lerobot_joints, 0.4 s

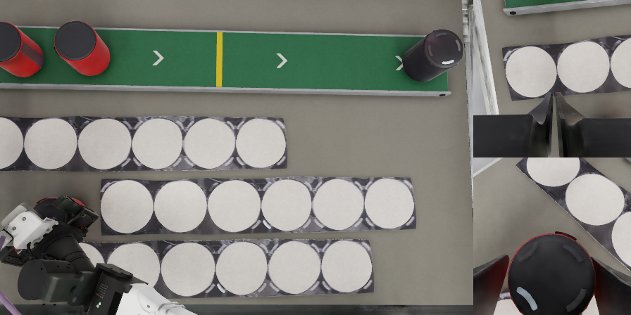R joints 72 145 120 -1 24 12, 267 319 85, 63 65 -42, 71 -70 -2, 91. L joints 20 95 77 -34 16 19, 402 419 151, 63 -5 -77, -7 -100 0, 5. Camera 303 -12 878, 10 -3 -99, 1 -100 3
{"right_j1.pos": 72.4, "right_j2.pos": 145.3, "right_j3.pos": 119.6, "right_j4.pos": -1.1, "right_j5.pos": 24.5, "right_j6.pos": 11.6, "right_grip.pos": 99, "left_j1.pos": 20.3, "left_j2.pos": 94.6, "left_j3.pos": 76.7, "left_j4.pos": -34.1, "left_j5.pos": 15.5, "left_j6.pos": 19.1, "left_grip.pos": 5}

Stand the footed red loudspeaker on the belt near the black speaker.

{"right_j1.pos": 72.2, "right_j2.pos": 146.1, "right_j3.pos": 119.8, "right_j4.pos": -1.8, "right_j5.pos": 23.9, "right_j6.pos": 11.3, "right_grip.pos": 100, "left_j1.pos": 20.3, "left_j2.pos": 94.6, "left_j3.pos": 76.7, "left_j4.pos": -34.1, "left_j5.pos": 15.5, "left_j6.pos": 19.1, "left_grip.pos": 5}
